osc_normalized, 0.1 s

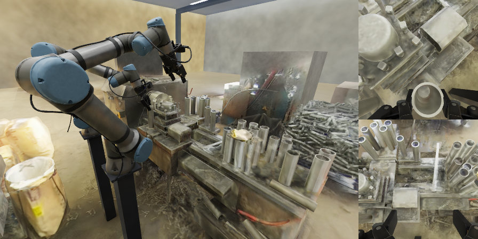R 370 -334 1352, 49 2 -87, 1 -100 -1, 88. L 341 -39 1127, 31 -28 -91, -68 -74 0, 46. Camera -240 -1058 1496, 60 71 -37, 76 -64 0

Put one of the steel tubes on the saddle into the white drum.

[0.000, 0.000, 0.000, 0.000, 0.000, 0.000, -1.00, -0.004, 0.105, 0.109, 0.000, 0.000, 0.040, 0.86]
